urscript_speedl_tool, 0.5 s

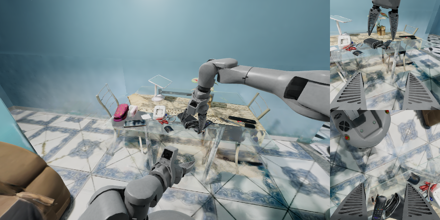R 157 456 619, -9 98 18, -82 -17 55, 109. L 75 501 425, 41 47 78, 89 0 -46, 119. Base. Camera 604, 0 50 87, 100 -1 0

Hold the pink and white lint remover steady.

speedl(in_tool([0.000, 0.000, 0.000, 0.00, 0.00, 0.00]), a=5) # right
rq_move(24) # right
speedl(in_tool([0.000, 0.000, 0.000, 0.00, 0.00, 0.00]), a=5) # left
rq_move(2) # left
set_base([0.051, 0.011, 0.055])
